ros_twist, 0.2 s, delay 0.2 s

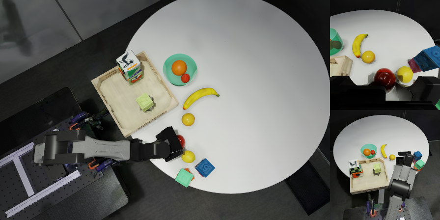R 475 -203 49, 78 -6 -62, -8 -100 1, 66. Camera 394 -290 1123, 11 21 -97, 87 -49 -1

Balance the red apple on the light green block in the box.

twist: {linear: {x: 0.002, y: 0.018, z: 0.160}, angular: {x: -0.02, y: -0.10, z: 0.00}}
gripper: {position: 0.062}
